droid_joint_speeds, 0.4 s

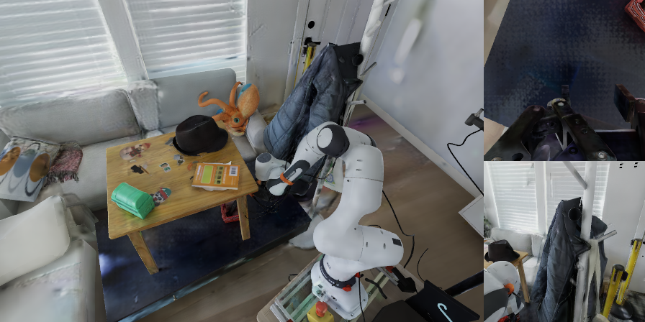R joints -49 53 32 -118 -65 149 105, 512 -109 205, -3 -3 -100, 94 33 -3, 50. Camera -38 477 1400, 53 -41 -74, -62 -79 0

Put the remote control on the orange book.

[0.12, 0.29, 0.02, 0.41, 0.25, -0.04, -0.08, 0.43]
